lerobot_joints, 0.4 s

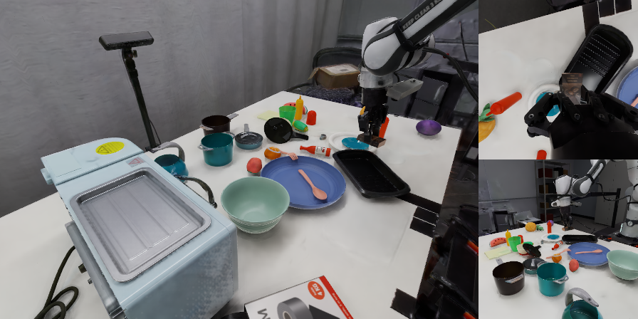R joints -34 21 6 -115 -8 127 -11, 483 -274 97, -19 2 -98, 20 98 -2, 45. Camera 311 572 492, 57 -62 -54, -75 -66 -2
{"j1.pos": -33.7, "j2.pos": 21.0, "j3.pos": 5.9, "j4.pos": -115.3, "j5.pos": -7.8, "j6.pos": 126.7, "j7.pos": -10.8, "grip.pos": 51}

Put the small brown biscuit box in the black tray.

{"j1.pos": -31.0, "j2.pos": 15.9, "j3.pos": 5.8, "j4.pos": -126.7, "j5.pos": -3.6, "j6.pos": 133.6, "j7.pos": 3.8, "grip.pos": 6}
